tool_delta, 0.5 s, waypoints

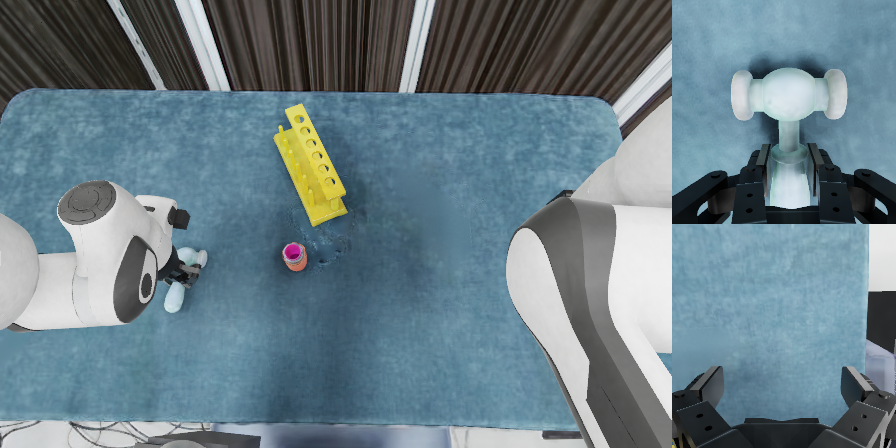R 259 549 164, 2 100 -2, -9 -1 -100, 85. L -311 814 233, 0 100 -1, 99 0 -14, 26. Camera 849, -1 92 39, 100 2 0

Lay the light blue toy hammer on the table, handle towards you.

R500500500 L512496507500501500474
